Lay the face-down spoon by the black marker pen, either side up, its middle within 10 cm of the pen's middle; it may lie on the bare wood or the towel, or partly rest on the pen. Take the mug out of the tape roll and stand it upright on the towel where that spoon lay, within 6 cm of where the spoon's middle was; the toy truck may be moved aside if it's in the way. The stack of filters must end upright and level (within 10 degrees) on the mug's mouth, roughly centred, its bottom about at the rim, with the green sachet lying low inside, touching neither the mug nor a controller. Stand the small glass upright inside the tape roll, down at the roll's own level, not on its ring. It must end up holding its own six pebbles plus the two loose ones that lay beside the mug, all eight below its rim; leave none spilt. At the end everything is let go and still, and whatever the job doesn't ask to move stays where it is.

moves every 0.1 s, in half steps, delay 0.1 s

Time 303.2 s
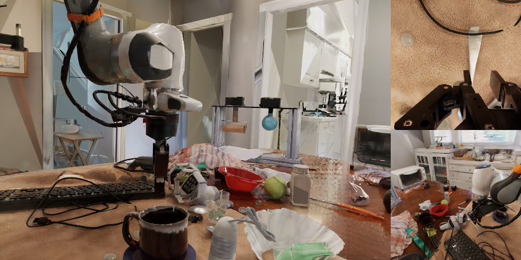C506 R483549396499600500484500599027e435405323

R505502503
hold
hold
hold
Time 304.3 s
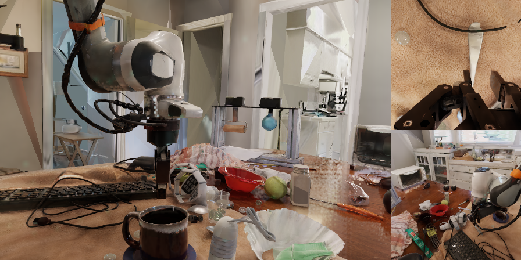C506 R483555396500600500483500599027e438408326

R490548493
R493532496
R497522497
R498512499
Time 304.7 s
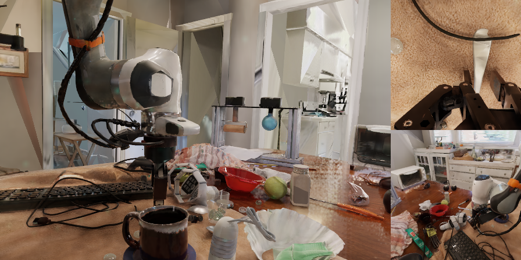C506 R482562396500600500482500598027e441411329

R499506498
hold
hold
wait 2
R498502499500500500472
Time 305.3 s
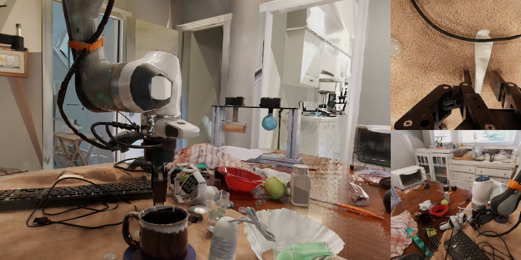C506 R482563396500600500482500598027e441412329

R498502499500500500472
R497502497500500500475
R498504494498500501484
R498504492498500501488
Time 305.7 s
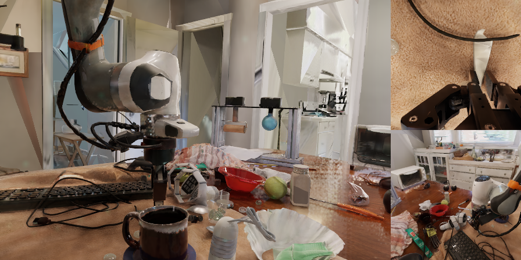C506 R482563396500600501482499598012e441412329

R498504492498500501488
R498504492498500501488
R498504492
R498504492
R498504492
R498504492
R498496492
R498490492
R498484492
R498478492
R498476499499508502490
R497476503499514502490
R496478514499528502490
R493478527499540502490
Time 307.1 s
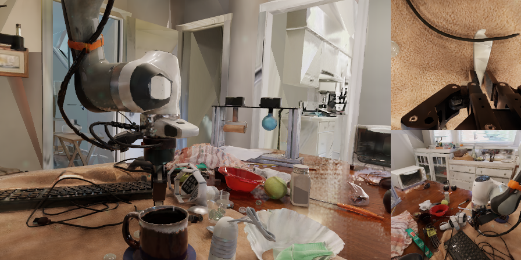C506 R482562396500600500487500599012e441412330

R492480538501548502490
R491480548501548502490
R492482546501538502490
R496484543501534504490
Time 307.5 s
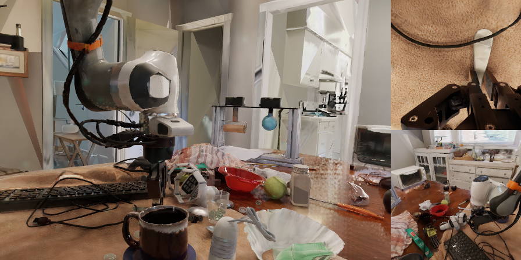C506 R481562399501600499509501600012e439412331

R497486538501530504490
R498488538503530503490
R498488536503528503490
R496488537501528504490
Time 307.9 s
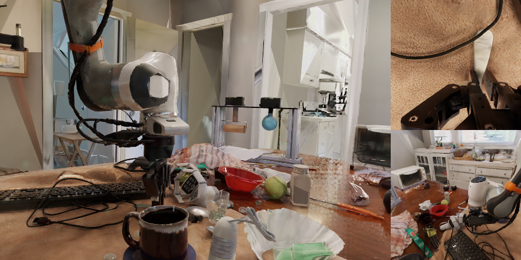C506 R481562401501600499521500598012e438413333

R496486537501528504490
R495486535501520504490
R496486528501512504490
R496486524501508504490
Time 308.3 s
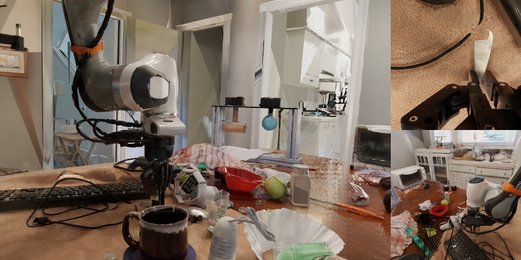C506 R481562404502600499532500595012e438414335

R495484520503506503490
R495484520503504503490
R495484520
R497484518
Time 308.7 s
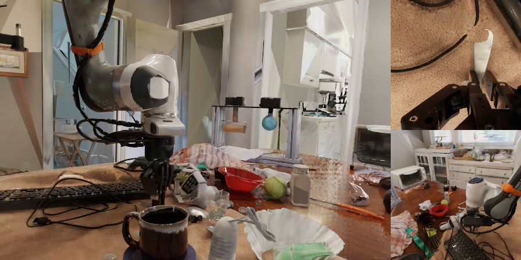C506 R481562405501600499534500594012e438414335

R497488511
R497492505
R498494499
R497496497
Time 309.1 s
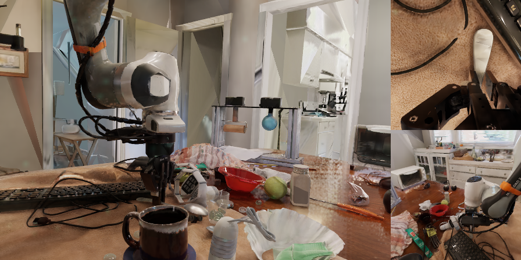C506 R481561407501600500535500594012e437414336

R497496497
R499496496
R499496496
R499496496
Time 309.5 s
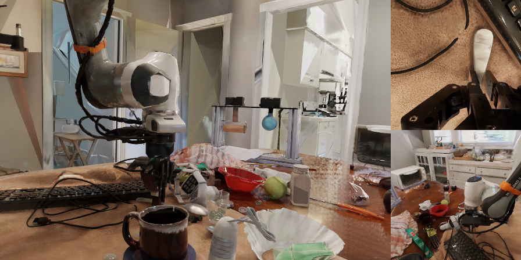C506 R481561407500600500534500594012e437414336

R499496496
R499498496
R497500497
R497500497
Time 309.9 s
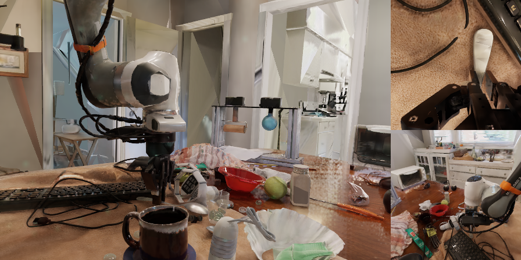C506 R481560407500600500534500594012e437414336

R497500497
R497500497
hold
hold
hold
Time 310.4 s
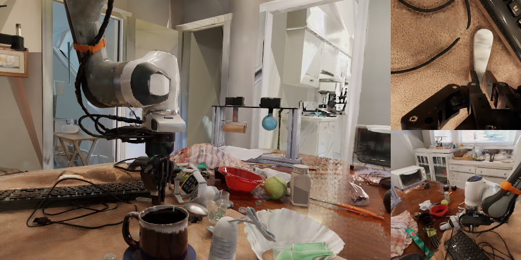C506 R481560406500600500534500594012e437413335

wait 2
R501488502
R501474502
R495470506500506500490
R489472505498514501490
R485480506498518501490
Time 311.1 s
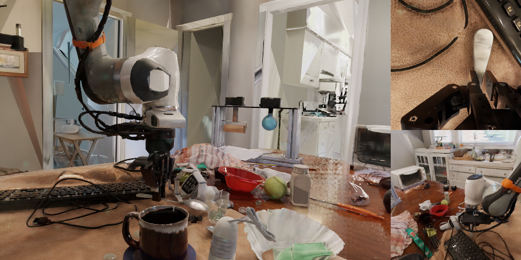C506 R481558407500600501534499594012e436412334

R481488507498522501490
R485466504498518501490
R488442503498512501490
R500410500498508501490
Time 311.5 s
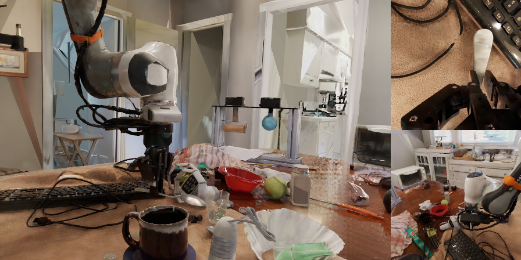C506 R479554408499600501541500591012e434409332

R510386499498508499490
R534398496499512498490
R558418494499516498490
R575444493499518498490
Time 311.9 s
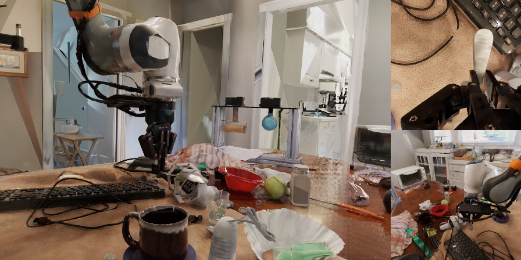C506 R481540408500600501543499590012e430405327

R592476494499520498490
R601496498500520500490
R606510501500522500490
R583516507500516500490
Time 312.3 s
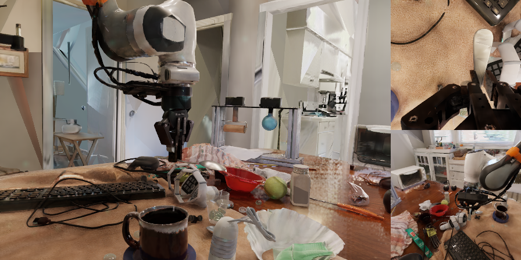C506 R492533405501600502551498586012e431404324

R588522510498516501490
R591524511498516501490
R605524511498518501490
R589522512498514499490
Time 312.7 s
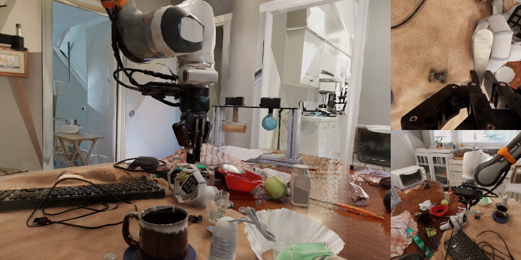C506 R504534403501600503558497581012e435407325

R593522511499514498490
R596524510499516498490
R607524509500518500490
R588522508498514501490
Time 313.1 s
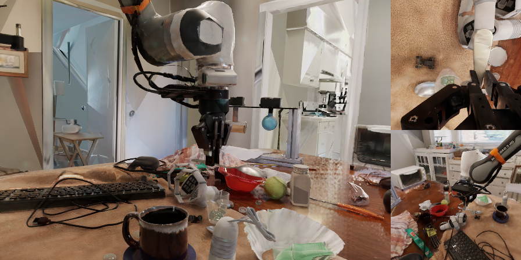C506 R514534403502600503563496578012e440410327

R594524508498516501490
R598524509498516499490
R609524508498518499490
R590524509498514499490
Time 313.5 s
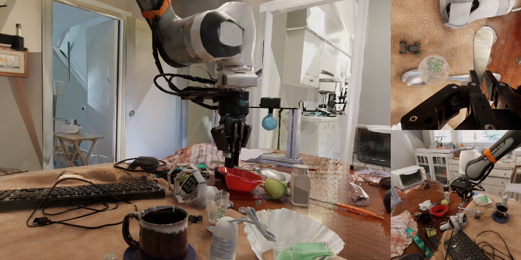C506 R526535402503600504568495573012e445414329

R594526508498516499490
R598528509498518499490
R610526506498520499490
R592526507498518499490
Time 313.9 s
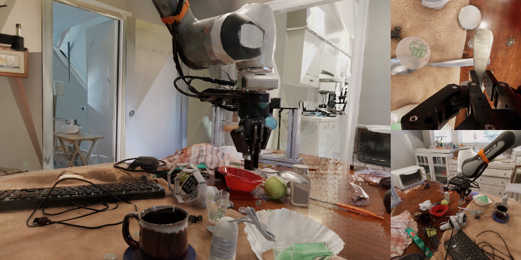C506 R537535401503600504572495569012e450419331

R595528506498518499490
R598530507498520499490
R609530508498522499490
R590528509498518499490
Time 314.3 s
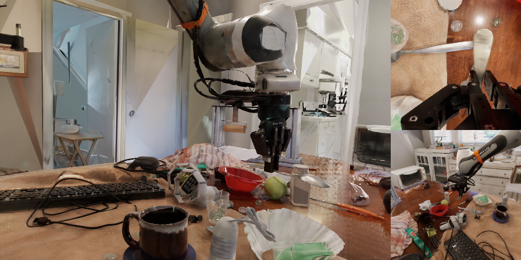C506 R550536399504600505577494563012e456426332

R592542507497518497490
R592556507497520497490
R588560508497520497490
R573582508497516497490
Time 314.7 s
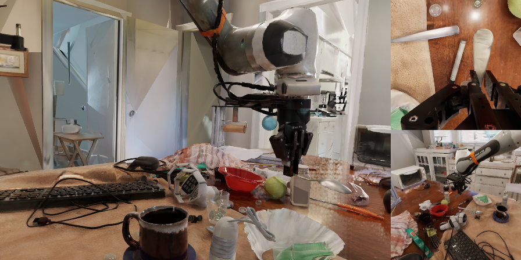C506 R559538399504600505581493558012e461434333

R557594509497510497490
R540586509498508499490
R529580513497506497490
R525570514497506497490
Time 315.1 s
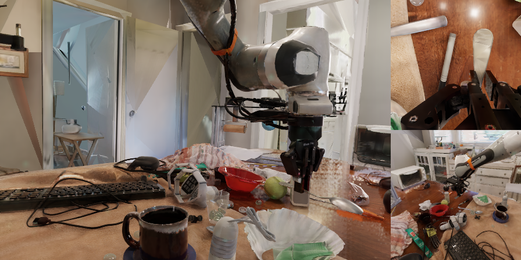C506 R565549398504600505583494555012e466444335

R522564512499504496490
R522560512498506494490
R522552510498506494490
R522548510498506494490
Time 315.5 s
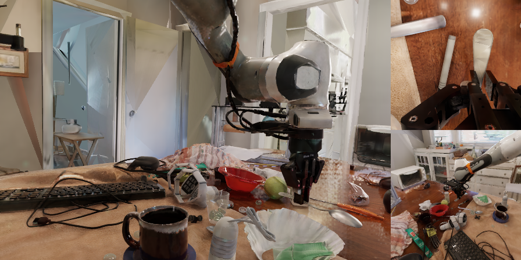C506 R565554399503600504583495555012e467448336

R521544508498504494490
R521544508498504494490
R519544509498504494490
R519544509500504494490
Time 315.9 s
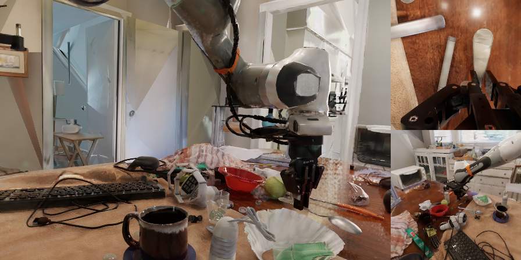C506 R565558399503600504583496555012e468451336

R519540509500504494490
R519534507500504494490
R519528507498504494490
R517524508498504494490
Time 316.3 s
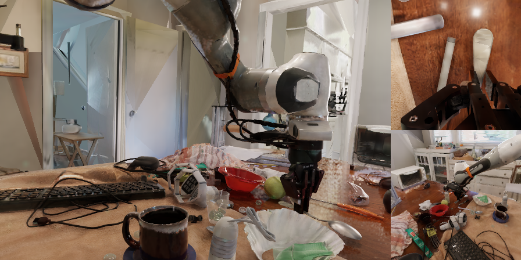C506 R566560399503600504583495555012e468452336

R517524508498504494490
R517524508498504494490
R514524506498504494490
R512518505499504496490
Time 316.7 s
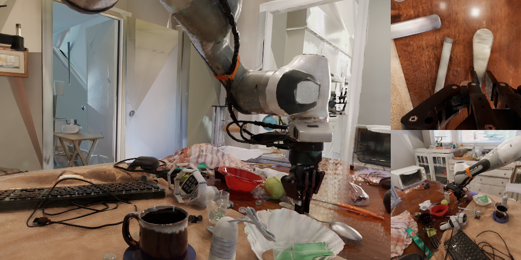C506 R567561399504600505584494555012e468454337

R509510502
R505500503
R502496499
R498496499
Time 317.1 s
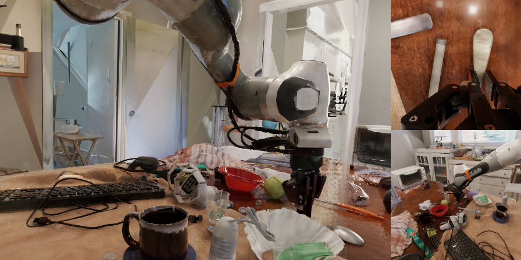C506 R568563400506600504584493554012e468457337

R497496497
R497498497
R495498497
R495498497
R495498497
R495498497
R495498497
R495498497498500501517
R495498497498500501517
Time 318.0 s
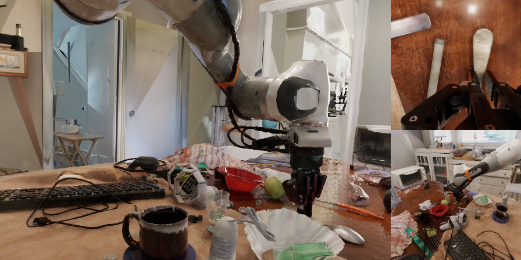C506 R568563400506600504584493553012e468457338

R495498497498500501517
R495498497498500501510
R496498495
R496498495
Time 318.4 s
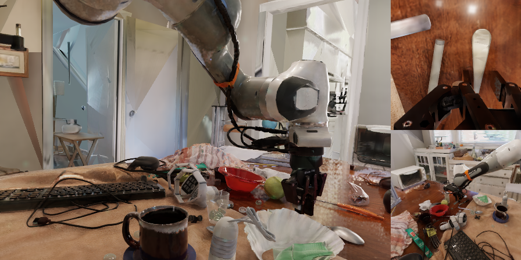C506 R568563400506600504584493554029e468457338

R496498495
R497498497
R497498497
R498498499
hold
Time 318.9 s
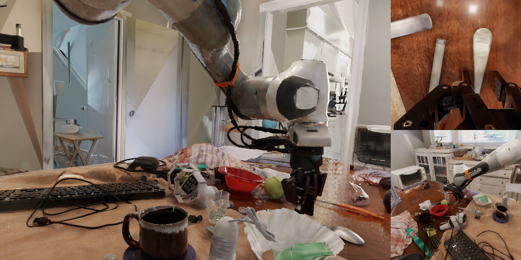C506 R568563400506600504584493553029e468457338

hold
R497472497
R497444497
R481406491
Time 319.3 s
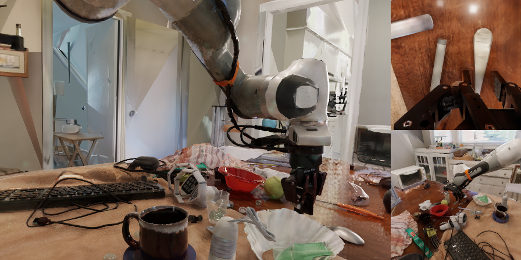C506 R568561400506600504584493553029e467453337

R463378486
R435396475501496502500
R413424465499492502500
R397456459497490503500
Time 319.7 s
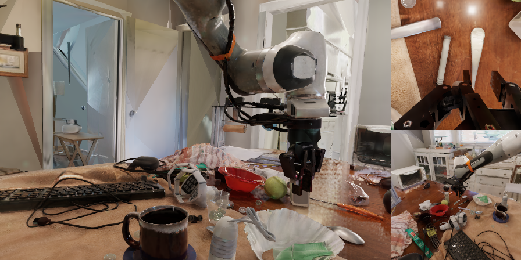C506 R563545398505600504584494553029e463441336

R422482466498490501500
R423496470499488498500
R423500470501486496500
R416502470501486496500
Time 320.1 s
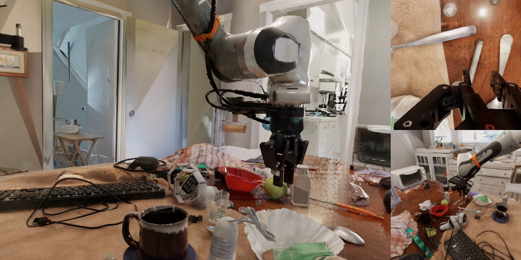C506 R551543394502600502583497555029e457429333

R435498477503486495500
R433492478503486495500
R431490478503486495500
R422492477503484495500
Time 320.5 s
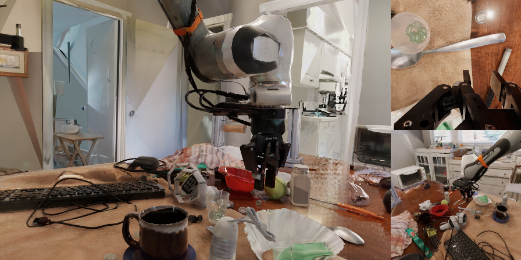C506 R540544389501600501582498558029e452421330

R442492486503486495500
R437490485503486495500
R435490485503486495500
R426490482505484494500
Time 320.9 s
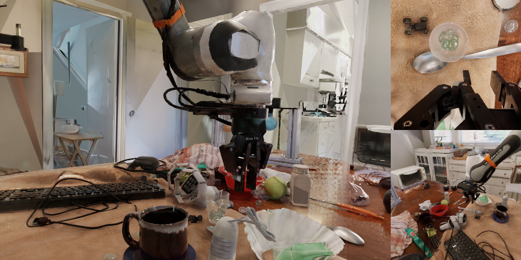C506 R527544385500600500580500560029e446413327

R445490489504486493500
R443488489504486493500
R438488489505484494500
R430488487505484494500
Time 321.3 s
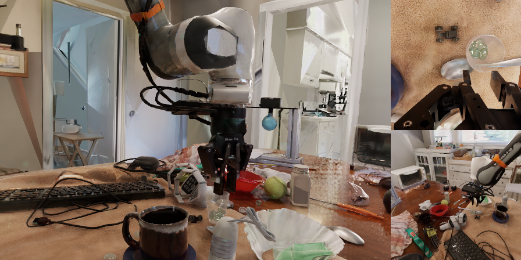C506 R517544381499600500578501563029e441409324

R448488494505486494500
R444486493505486494500
R442486494505486494500
R433486490504484493500
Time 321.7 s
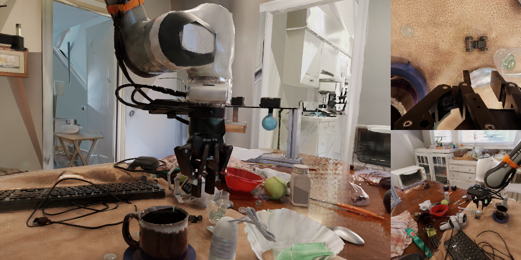C506 R504544376498600499575502566029e435404320

R452486499506486492500
R448484498506488492500
R443484498507488494500
R434484494505488494500
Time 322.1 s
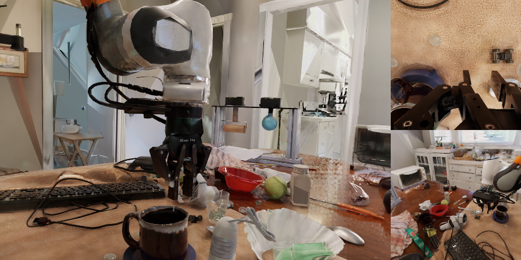C506 R494545373498600498572503569029e430401316

R452484501506490492500
R455492503506490492500
R460500505506490492500
R462508505506490492500
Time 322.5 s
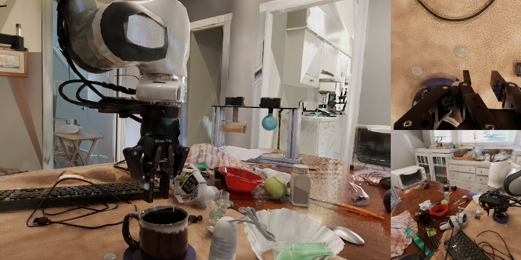C506 R482545368497600498569504572029e425398312

R469508509506492492500
R482504516506492492500
R496504522506494492500
R508506527506496492500
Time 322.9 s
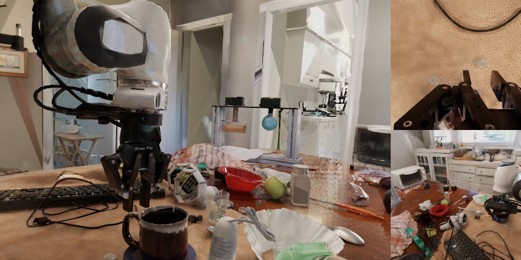C506 R476548365497600497567504574029e423397311

R515508529506496492500
R517510530506498492500
R520514532507498494500
R520516534507496494500
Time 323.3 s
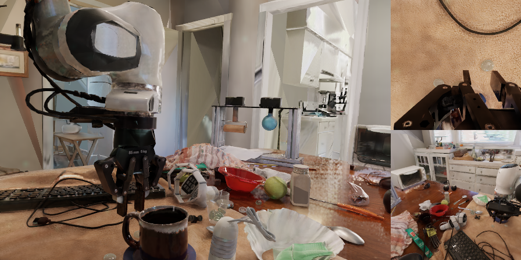C506 R474550364497600498567504574029e423397312

R521520536505496494500
R521518536505496494500
R523512537507496494500
R526508538507496494500
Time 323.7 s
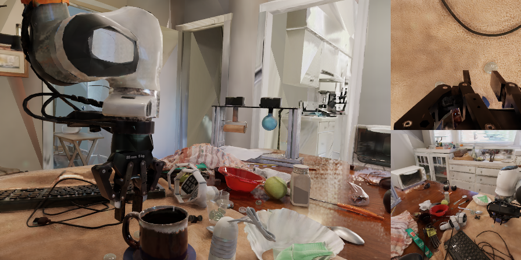C506 R473552364497600497567504574029e424397313

R526504538507498494500
R526502538507498494500
R526502538507498494500
R522502533505498494500
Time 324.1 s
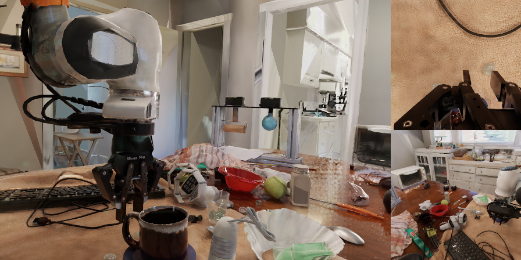C506 R474552365498600499567502574029e425398313

R519504524
R515504515
R510502505
R506500498
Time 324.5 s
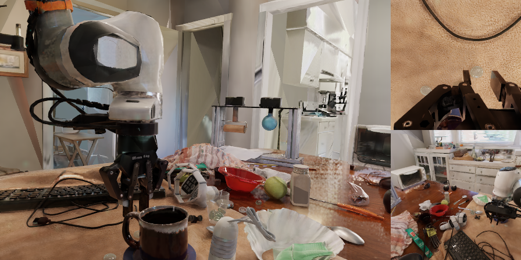C506 R476553369500600501566500575029e426399315

R501498496
R499498496
R497496497
R497496497
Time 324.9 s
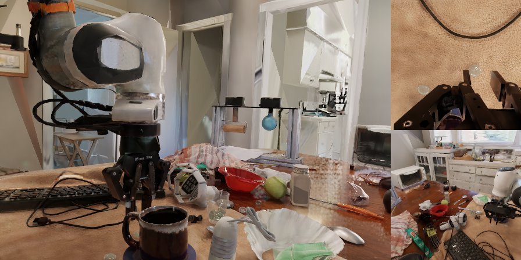C506 R477553369500600500566500575029e427399316

R497496497
R497496497
R497496497
R497496497
R497496497
R497514497
R497526497
R498536499
R498540501
R500542500
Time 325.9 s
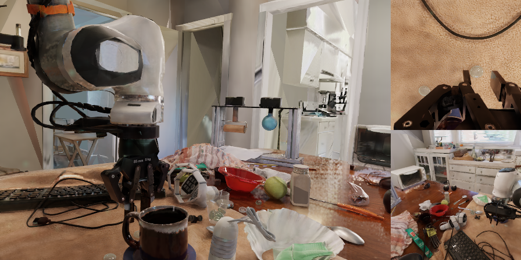C506 R476555368500600500566500575029e428400317

R501538502
R503536503
R503528503
R506526505
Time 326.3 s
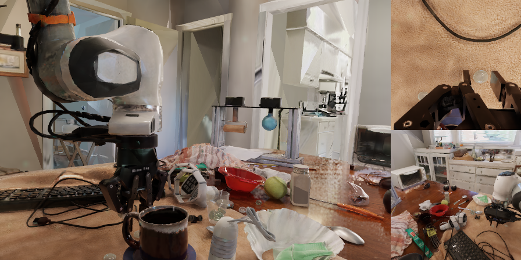C506 R476559368500600500566500575029e429401319

R506526505
R506528507
R506524507
R506520507
